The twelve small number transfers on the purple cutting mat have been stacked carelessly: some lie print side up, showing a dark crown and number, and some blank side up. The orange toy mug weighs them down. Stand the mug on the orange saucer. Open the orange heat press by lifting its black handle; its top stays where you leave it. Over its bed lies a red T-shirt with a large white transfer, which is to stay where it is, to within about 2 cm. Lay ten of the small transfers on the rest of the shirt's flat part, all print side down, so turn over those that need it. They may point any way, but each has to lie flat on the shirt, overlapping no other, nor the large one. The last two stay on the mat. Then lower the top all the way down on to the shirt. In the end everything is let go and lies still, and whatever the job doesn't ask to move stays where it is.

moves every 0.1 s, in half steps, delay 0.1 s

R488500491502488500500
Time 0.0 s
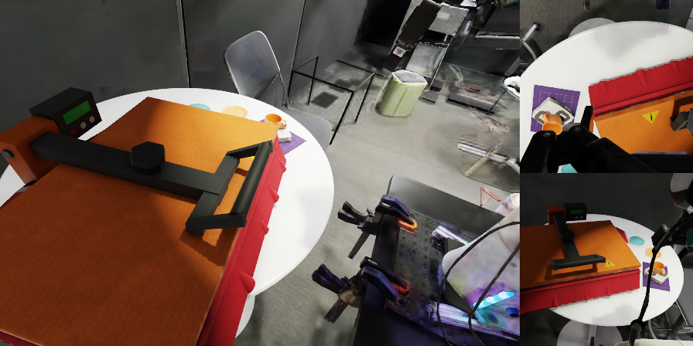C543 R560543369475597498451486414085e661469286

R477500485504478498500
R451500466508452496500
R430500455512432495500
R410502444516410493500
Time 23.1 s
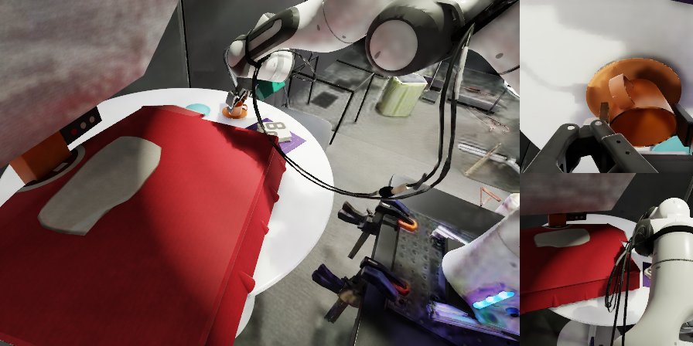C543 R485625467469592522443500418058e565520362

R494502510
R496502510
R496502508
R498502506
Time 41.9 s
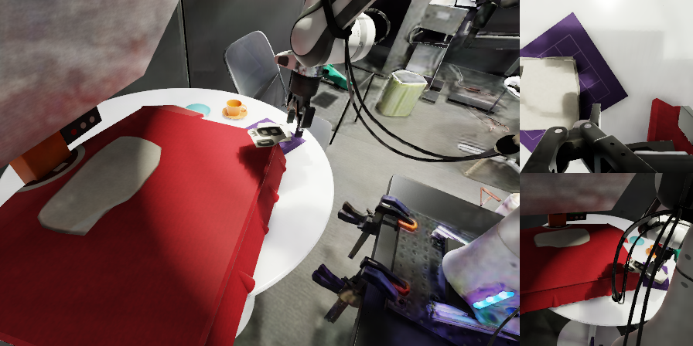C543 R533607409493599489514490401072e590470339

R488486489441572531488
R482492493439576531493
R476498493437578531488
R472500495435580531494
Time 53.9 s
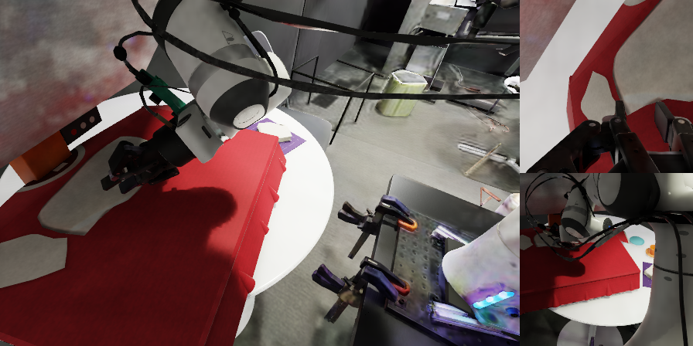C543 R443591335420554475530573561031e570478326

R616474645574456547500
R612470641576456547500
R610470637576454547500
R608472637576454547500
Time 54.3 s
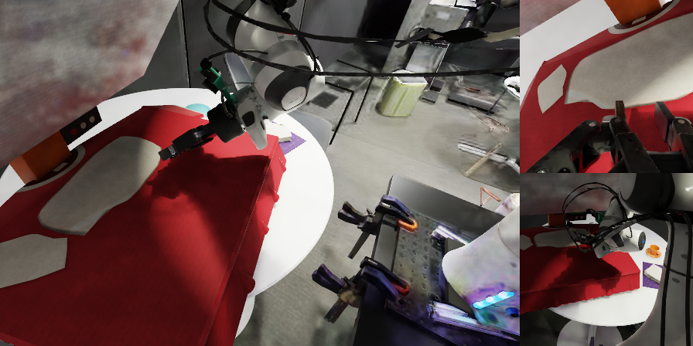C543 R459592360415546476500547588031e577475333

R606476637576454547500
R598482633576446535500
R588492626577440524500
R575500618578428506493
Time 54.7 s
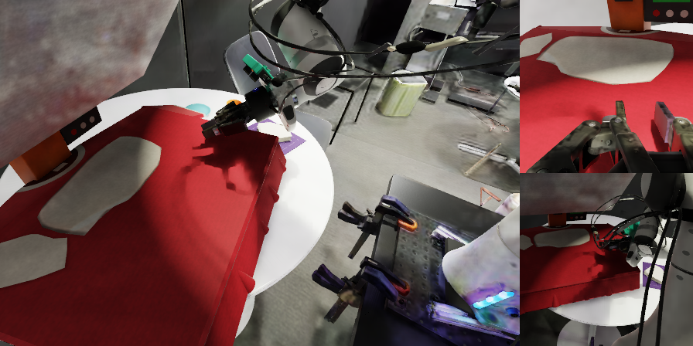C543 R478591384416544468466504594030e582476341

R561504613580420492493
R553508613583416482489
R549512614583414476495
R551516614581414474491
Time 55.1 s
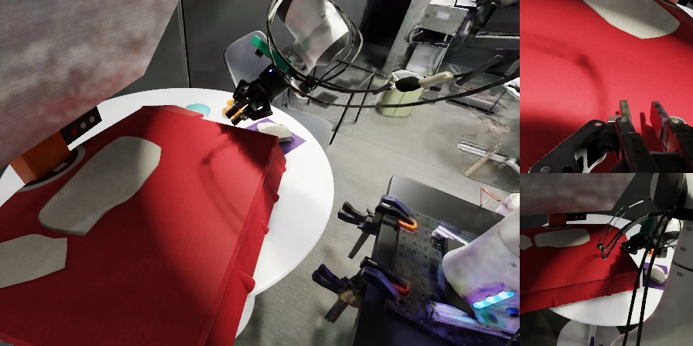C543 R490593402439570461430475567018e582478345

R553522615581414472500
R555526617581412470491
R557528621581412470495
R547534606577418471492
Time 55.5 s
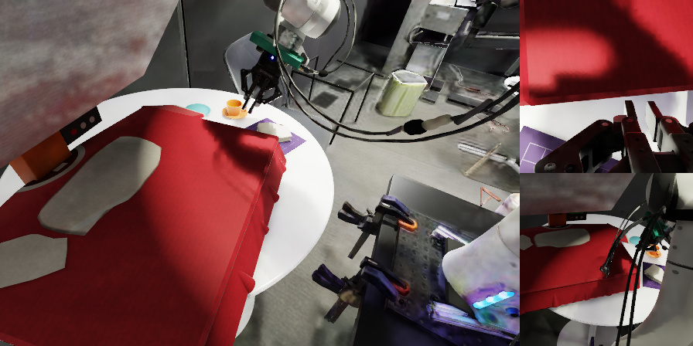C543 R499596418465590473407471524009e578481345

R540540592573422471500
R531566569553442480500
R526588553533462487500
R523600533516478495500
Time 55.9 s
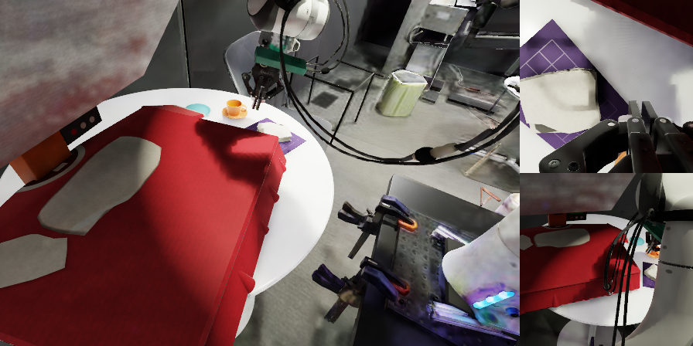C543 R503604430481598494403481487005e573485345

R521602523508486496500
R511580513504492500496
R500556506502494502514
R492532506500496506500
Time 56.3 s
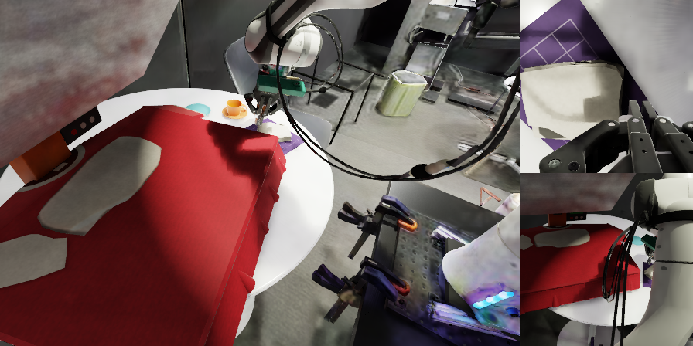C543 R507620432486599497403486483007e569491348

R490516506500496506500
R490506506500496506493
R492502506500496506485
R492500504500496506488
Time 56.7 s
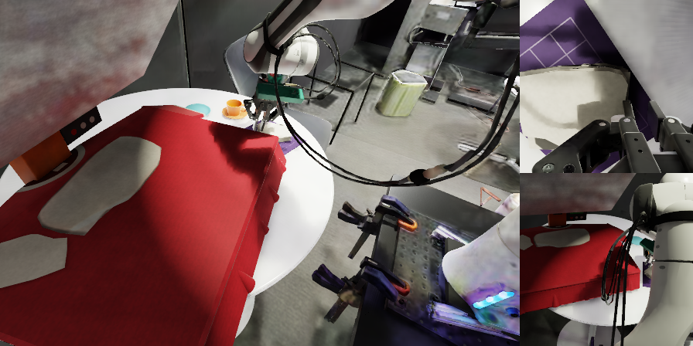C543 R507623432486599497403486483006e568493349

R492498504498496506500
R492496504498496506500
R492496504498496506500
R492496502498496506500
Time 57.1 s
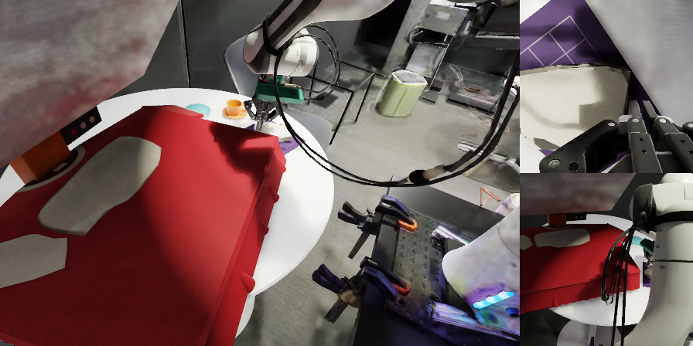C543 R507623432485599497403485482005e568494349

R494496502
R496498500
hold
hold
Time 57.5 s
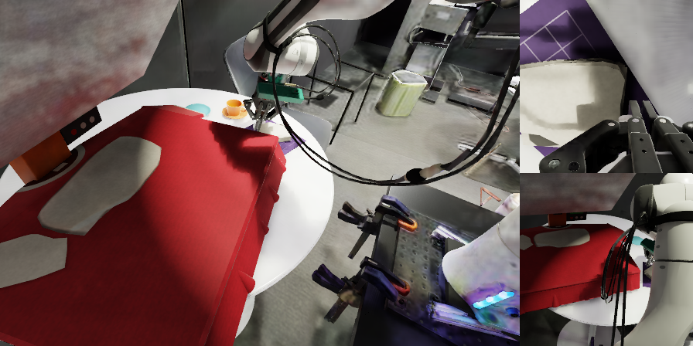C543 R506622433483599497403483481005e568494349

R500500496
R502500496
hold
hold
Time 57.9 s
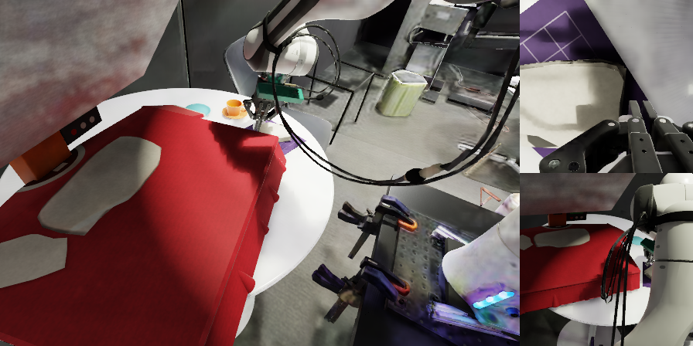C543 R506622432483599496403483481005e568494350

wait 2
R500502502
R500506504
R500508504
R500510504
R500508504
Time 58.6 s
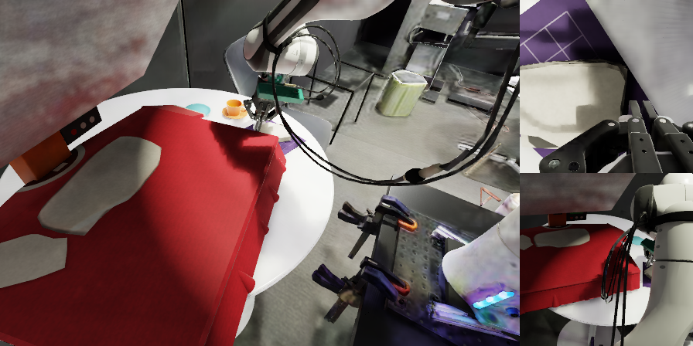C543 R506623433484599496403483481005e568494350

R498506502
R498502502
hold
hold
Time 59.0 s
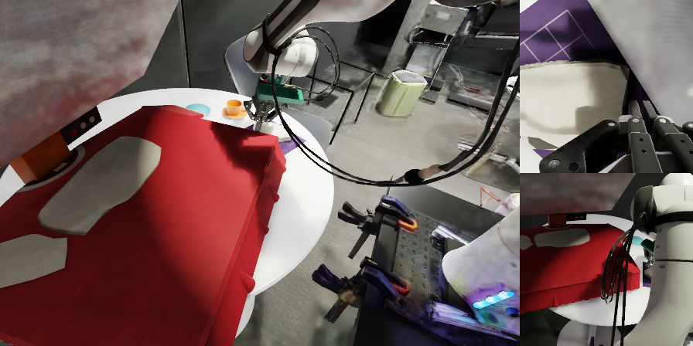C543 R506624433483599496403483481005e568495350

hold
hold
R500502500
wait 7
R500502500502500500540
R500502500502500500540
R500502500502500500540
R500500502502500500540
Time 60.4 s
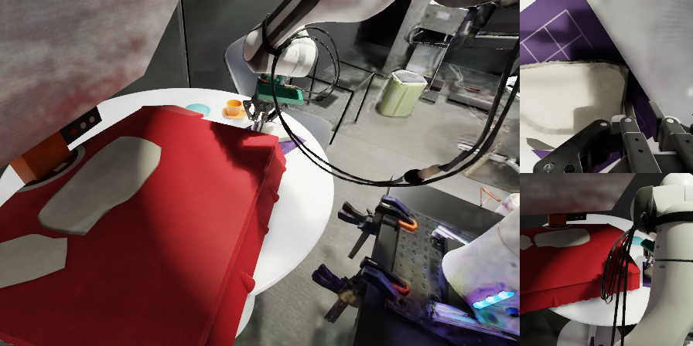C543 R506624433483599496403483481024e568495350

R500500502502500500540
R500500502502500500533
R500500500500500500525
R500502500500500500516
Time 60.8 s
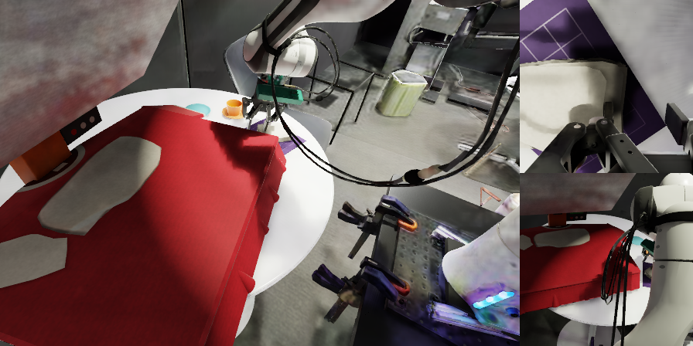C543 R506624433483599496403483481063e568495350

R500500498500500500507
R500500500
hold
hold
R500492498500502500484
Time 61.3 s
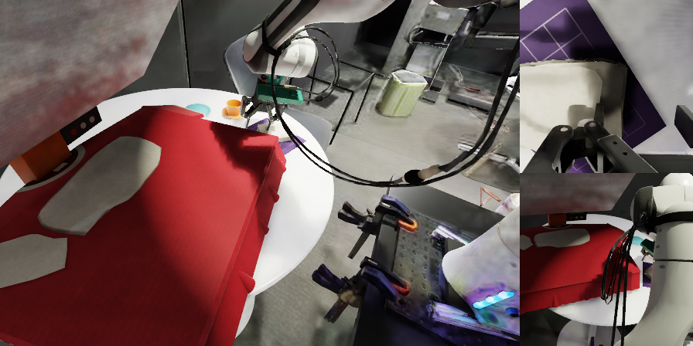C543 R506624433483599496403483481065e568495350

R500484496500502500484
R500484492500504500460
R499484488500504500460
R499488486500504500460
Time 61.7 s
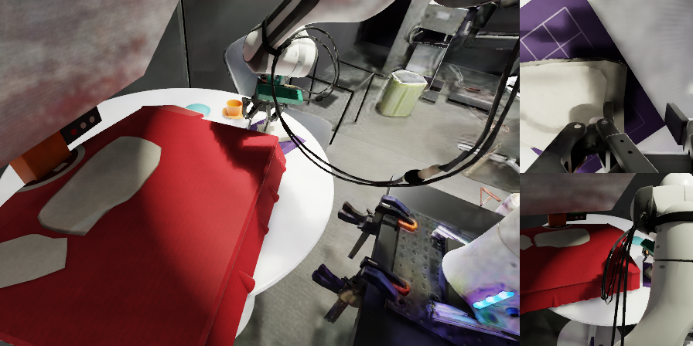C543 R505624433483599497403483481045e568495350

R501492486500504500460
R503492486498504500469
R505492488498504500478
R505490488498504498487
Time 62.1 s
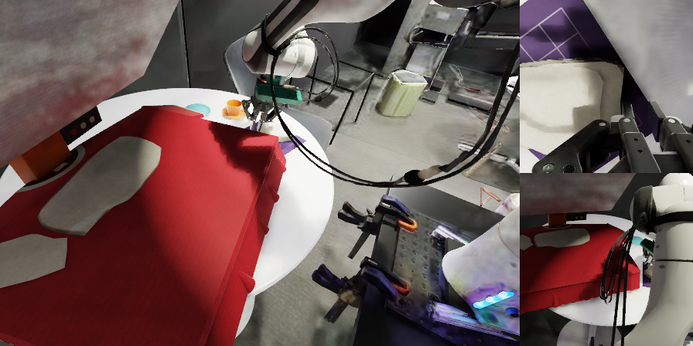C543 R505624433483598497403482481006e568495350

R505490488
R505490488
R507490488
R506490490
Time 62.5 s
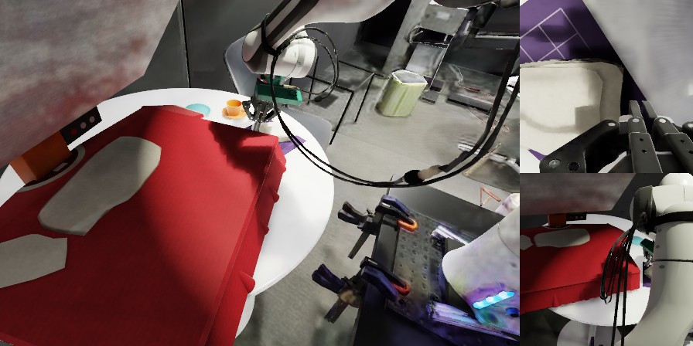C543 R505624433483598497403482481004e568495350

R506492490
R506492494
R506494496
R506498498
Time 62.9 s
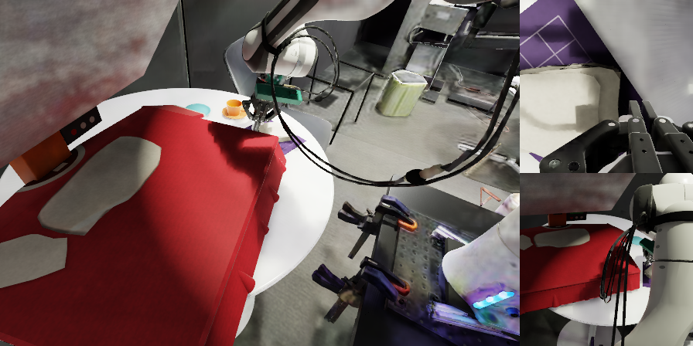C543 R505622431483598497403482483004e568494349

R506500500
R504502500
hold
hold
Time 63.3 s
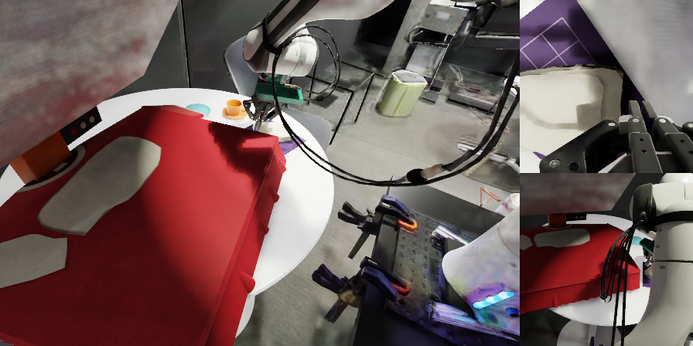C543 R506622431483599497403483483004e568493349

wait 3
R496504502
R496510502
R496510502
R496512504
R496512504
R496512504
R496512504
R496512504
R496512504
R494508504
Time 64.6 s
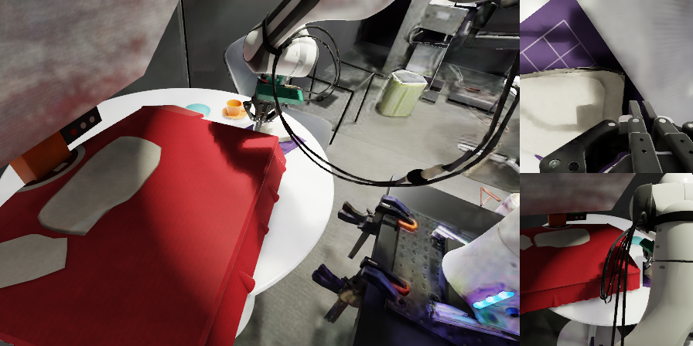C543 R506623431484599496403484483004e568494349

R492506506
R492502506
R492500506
R496500504
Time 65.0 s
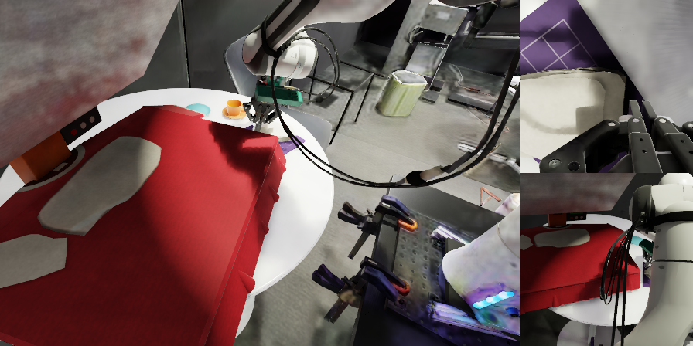C543 R506624431484599496403484482004e567495349

R498500504
hold
hold
hold
R500500502502502502540
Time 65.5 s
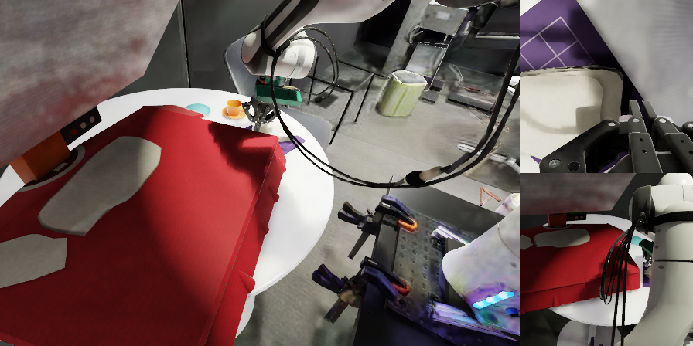C543 R505624431484599496403484482004e567495349

R500500500502502502540
R498500500500500502540
R500500498500500502540
R502500498500500500540
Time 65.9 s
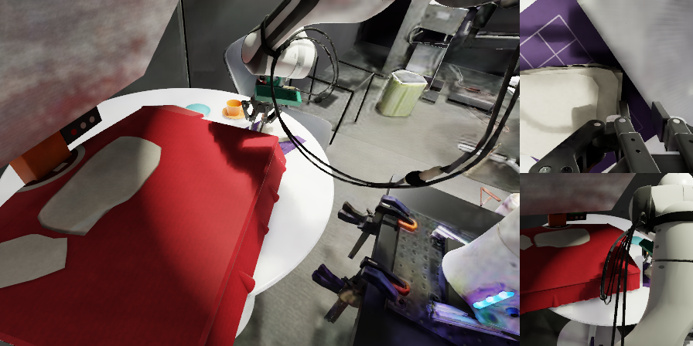C543 R505624432483599497403483483033e567495349

R502500498500500500534
R502500498500500500525
R502500498500500500516
R502500498500500500508
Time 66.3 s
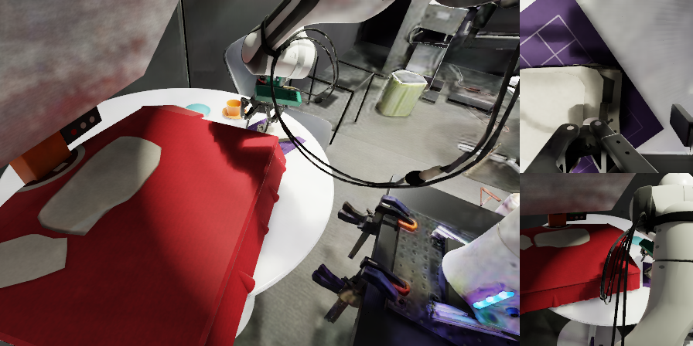C543 R505624432483599497403483483067e568495350

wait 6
R504488498500496500500
R506478498
R518476501502476498500
R530476501504460498500
R554482502506434494505
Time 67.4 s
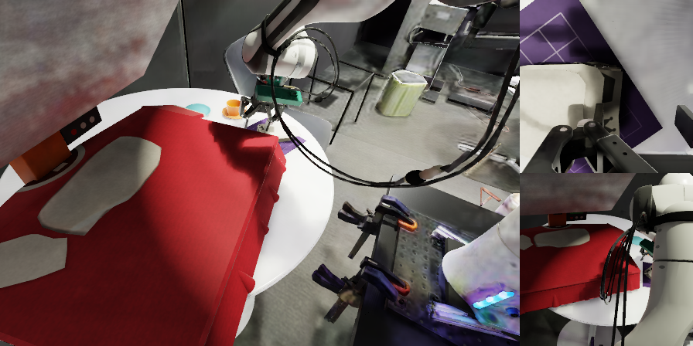C543 R506623433483599497405483472067e569494350

R572488501506416492505
R582492502506402490507
R588492500506396490500
R588490498506392490506
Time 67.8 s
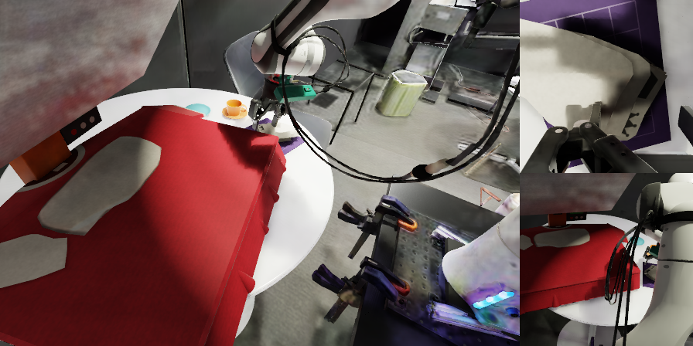C543 R517624435489599497428490431075e573492352

R588488496506390490500
R586488496506390490506
R586488498508390490500
R580488500508396492505
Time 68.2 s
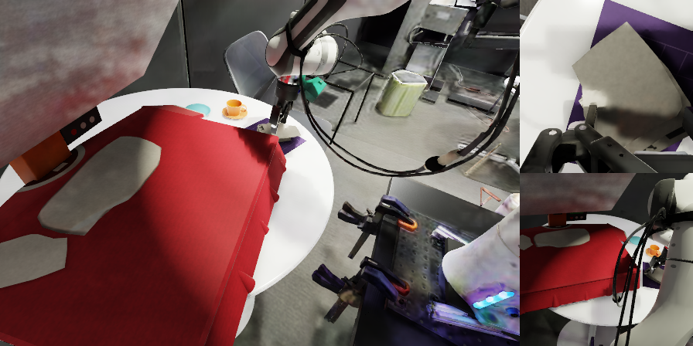C543 R528624436495600496468495405081e577489354

R576490501508402492500
R560492501508420494500
R548492500506436496500
R530502497504458496500
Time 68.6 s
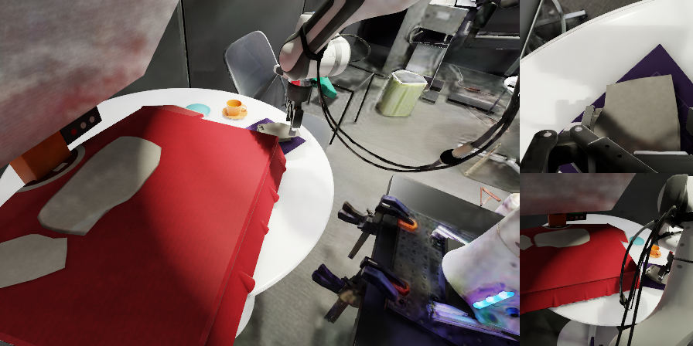C543 R537625436499600499513499401084e582487356

R518512497504476498500
R510514498502486498500
R508514500502492498500
R508510506502494498500
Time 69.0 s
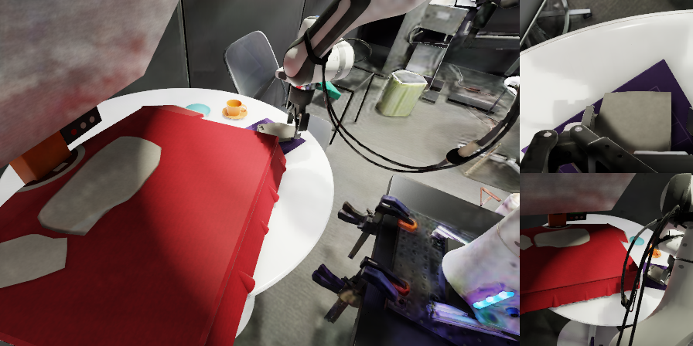C543 R538627435499600499519499402084e582486356

R508506510
R508504510
R508504510
R508504510
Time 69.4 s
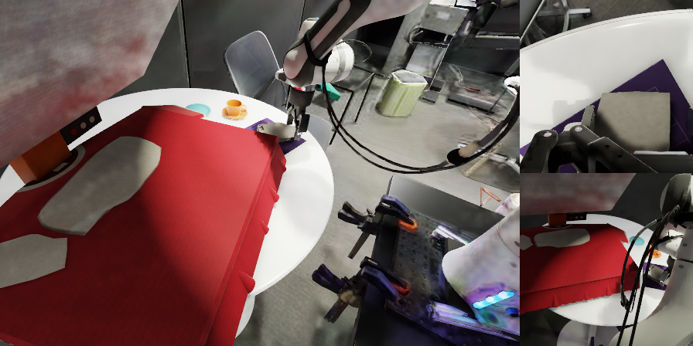C543 R538627435500600500520500402084e582487356

R508504508
R504504506
R502502504
hold
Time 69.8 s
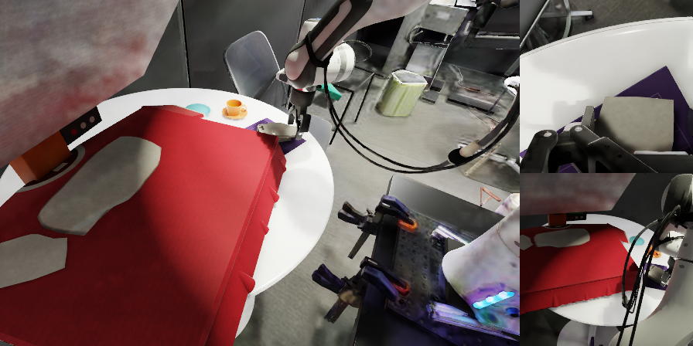C543 R539628436500600500521500402084e583487357

hold
hold
hold
hold
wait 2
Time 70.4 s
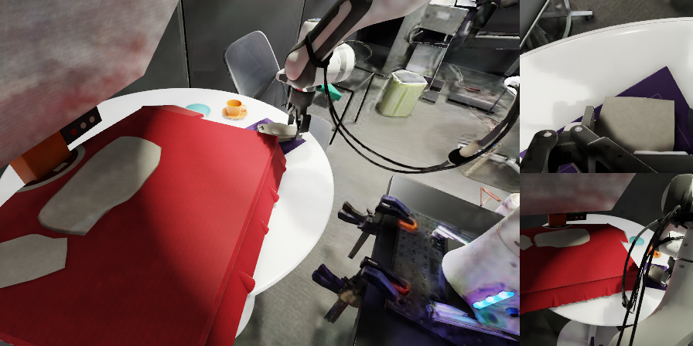C543 R539628436500600500521500402084e583487357

hold
hold
hold
hold
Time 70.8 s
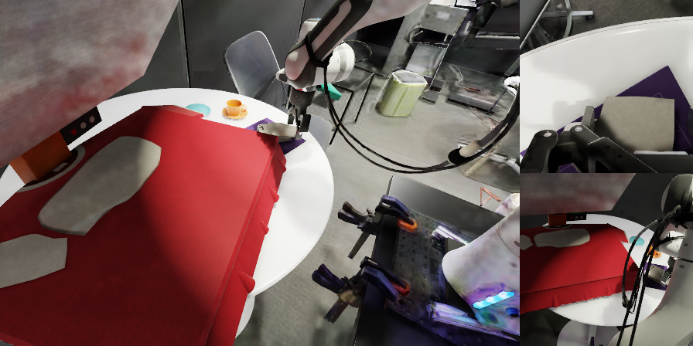C543 R539628436500600500521500402084e583487357

hold
hold
hold
R500486500
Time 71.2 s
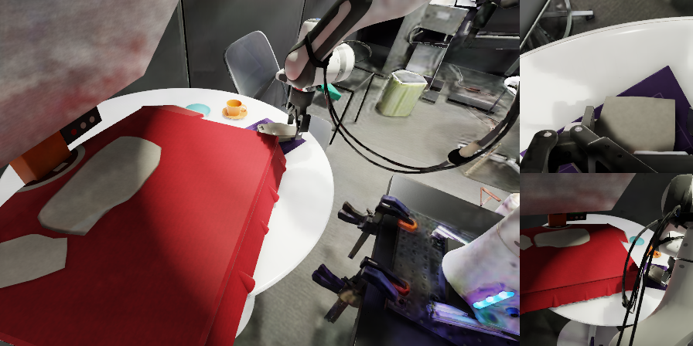C543 R539628436500600500521500402084e583487357

R500472500
R500464498
R502458496
R506460490
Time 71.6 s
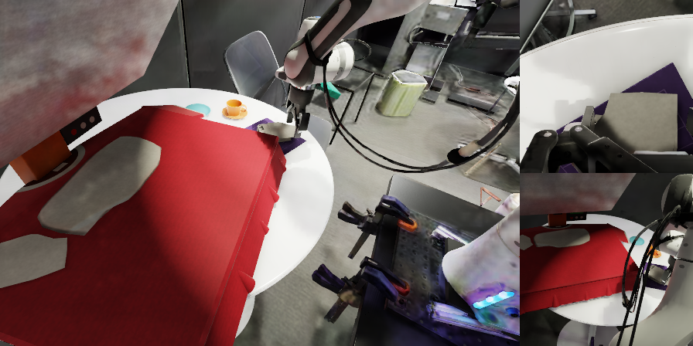C543 R538625438499600502521502402084e583486356

R509462488
R511468486
R513472487
R513478485
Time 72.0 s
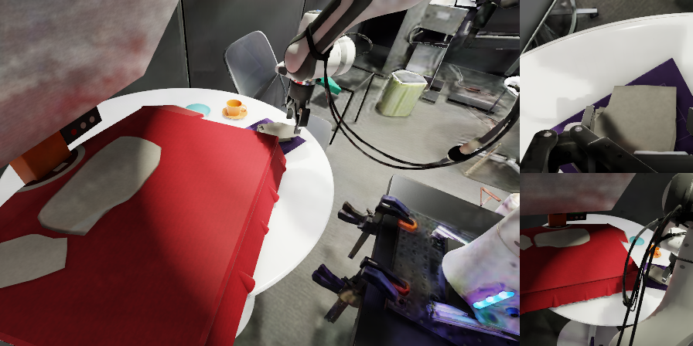C543 R537623438499600502522502402084e584485356

R513482485
R513484485
R513484485
R513484485
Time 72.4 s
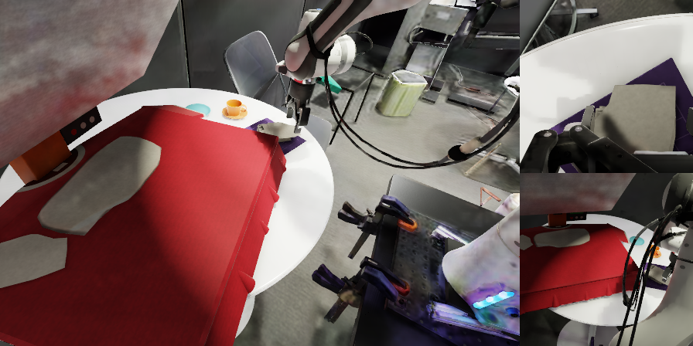C543 R538622438499600501522501402084e584485355

R511484486
R509488488
R504494490
R502498492
